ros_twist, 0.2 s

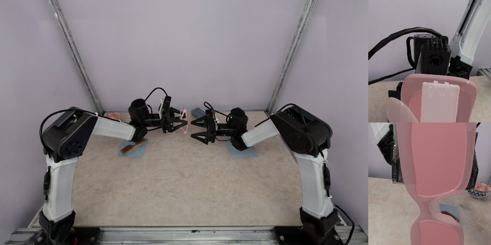R 361 -38 190, 2 100 3, 99 -3 13, 68. L 360 2 248, -6 -100 8, -100 6 -1, 43. Camera -169 -4 667, 77 1 -64, 0 -100 -2

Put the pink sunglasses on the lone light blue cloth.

right_twist: {linear: {x: 0.005, y: 0.037, z: 0.002}, angular: {x: -0.02, y: -0.08, z: -0.03}}
right_gripper: {position: 0.068}
left_twist: {linear: {x: 0.000, y: 0.000, z: 0.000}, angular: {x: 0.00, y: 0.00, z: 0.00}}
left_gripper: {position: 0.038}
